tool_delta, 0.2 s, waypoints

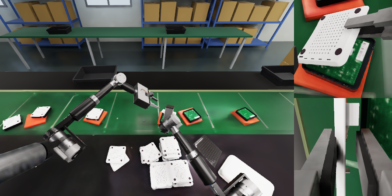R 154 667 574, 27 57 78, -18 82 -54, 10. L 60 572 583, 78 62 6, 7 1 -100, 58. Base. Head 0 42. Camera 771, 0 67 74, 100 0 0

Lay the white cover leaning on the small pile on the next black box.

R498515502500502501490 L500500500501499499501 B500500500 E500500
